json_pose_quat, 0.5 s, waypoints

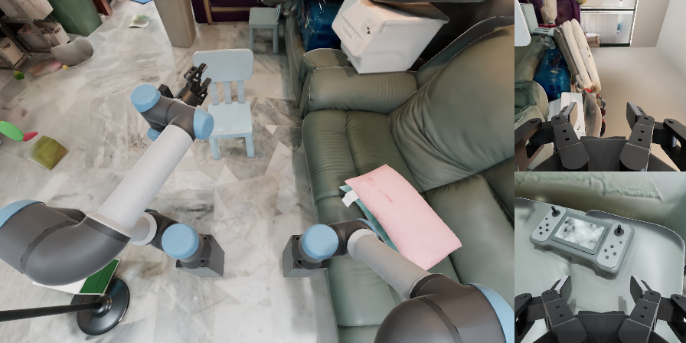R -679 -550 530, -59 -24 -77, -37 93 0, 68. L 519 161 954, 90 -42 11, -11 2 99, 58. Camera -181 -29 1494, 49 1 -87, 1 -100 0
{"right": {"position": [-0.679, -0.550, 0.530], "rotation": [0.334, 0.178, -0.923, 0.064], "gripper": 0.068}, "left": {"position": [0.519, 0.161, 0.954], "rotation": [0.622, 0.570, 0.350, 0.408], "gripper": 0.058}}

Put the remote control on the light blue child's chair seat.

{"right": {"position": [-0.718, -0.551, 0.530], "rotation": [0.345, 0.186, -0.919, 0.041], "gripper": 0.035}}
